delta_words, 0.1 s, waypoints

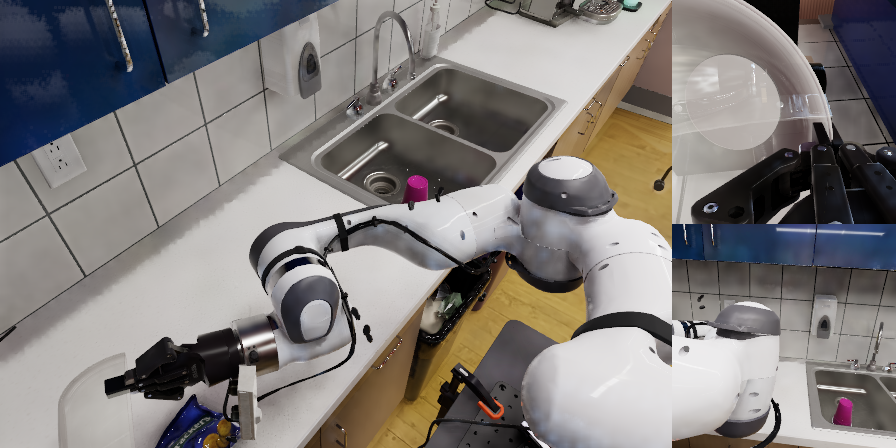R -297 620 294, -92 -11 -38, 10 -99 6, 3. Camera 881, 0 72 70, 100 0 0

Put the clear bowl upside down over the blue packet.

R right 10 down 48 near 6 tipnear 2 cw 7 tipleft 8 close 3
